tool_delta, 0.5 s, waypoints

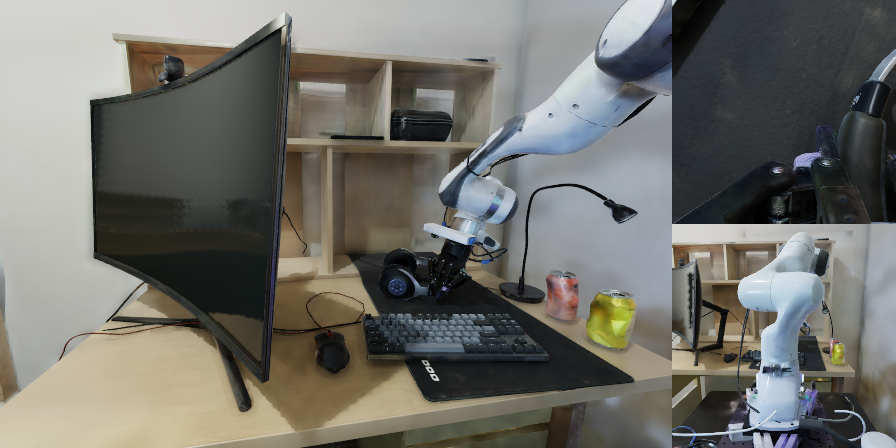R 289 324 717, -40 90 -14, -50 -9 86, 16. Camera 367, 0 18 98, 100 -1 0

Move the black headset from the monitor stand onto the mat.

R497499510501500501484
